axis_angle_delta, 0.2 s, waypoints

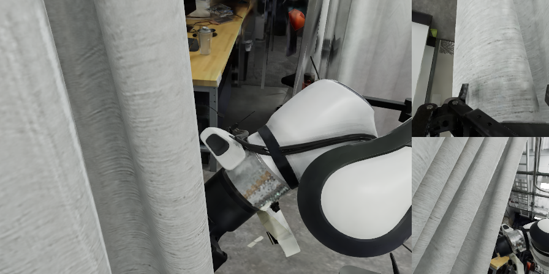R 489 96 336, 61 38 -70, -53 85 0, 88. Camera 307 372 736, 31 -80 -51, -93 -36 0

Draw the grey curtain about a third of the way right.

position: 0.9 -0.1 0.0; rotation: -0.90 0.36 -0.24 0.8; gripper: 8.4
